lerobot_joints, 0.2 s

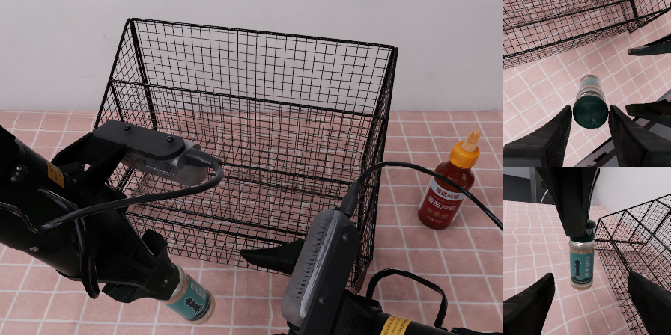R joints 55 89 -22 -5 -45 -15, 202 32 149, 47 81 -34, 88 -40 25, 77. L joints -29 75 -53 -20 56 11, 213 111 175, 13 -34 -93, -54 -81 22, 38. Camera 26 12 510, 69 1 -73, 0 -100 -2
{"right_j1.pos": 54.6, "right_j2.pos": 89.3, "right_j3.pos": -22.2, "right_j4.pos": -4.9, "right_j5.pos": -45.3, "right_j6.pos": -15.2, "right_grip.pos": 77, "left_j1.pos": -28.5, "left_j2.pos": 74.5, "left_j3.pos": -53.1, "left_j4.pos": -20.5, "left_j5.pos": 56.3, "left_j6.pos": 11.4, "left_grip.pos": 38}

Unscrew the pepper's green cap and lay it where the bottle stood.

{"right_j1.pos": 55.0, "right_j2.pos": 90.6, "right_j3.pos": -21.1, "right_j4.pos": -4.9, "right_j5.pos": -47.2, "right_j6.pos": -15.4, "right_grip.pos": 78, "left_j1.pos": -28.8, "left_j2.pos": 73.9, "left_j3.pos": -52.9, "left_j4.pos": -21.4, "left_j5.pos": 55.2, "left_j6.pos": 10.7, "left_grip.pos": 0}
